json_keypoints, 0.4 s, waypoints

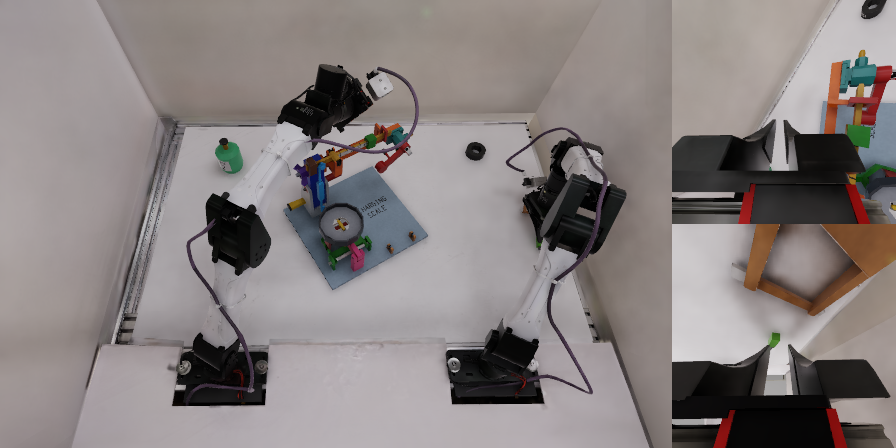R 322 -505 25, -23 -3 -97, 12 -99 0, 28. L 545 11 268, 74 -47 -49, -68 -54 -50, 15. Camera -169 41 950, 50 1 -87, -1 -100 -1
{"right": {"points": [349.7, -501.6, 141.4, 319.1, -481.3, 24.7, 324.6, -528.5, 24.7]}, "left": {"points": [457.2, 67.5, 326.2, 533.6, 1.5, 258.9, 557.2, 20.4, 276.4]}}

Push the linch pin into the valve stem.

{"right": {"points": [349.5, -504.6, 147.4, 317.7, -484.8, 31.0, 324.4, -531.4, 30.8]}, "left": {"points": [457.3, 67.4, 326.2, 533.4, 1.4, 258.7, 557.4, 20.4, 276.4]}}
